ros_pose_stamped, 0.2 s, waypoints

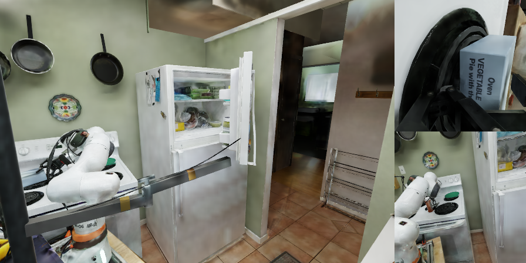R 6 762 49, -85 13 -51, -51 7 86, 66. Camera -257 -764 587, 77 60 -20, 62 -79 0
pose: {position: {x: 0.0057, y: 0.7618, z: 0.0494}, orientation: {x: 0.568, y: -0.659, z: -0.375, w: 0.321}}
gripper: {position: 0.0662}

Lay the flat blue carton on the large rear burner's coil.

pose: {position: {x: 0.0065, y: 0.7582, z: 0.0482}, orientation: {x: 0.568, y: -0.659, z: -0.373, w: 0.322}}
gripper: {position: 0.0667}
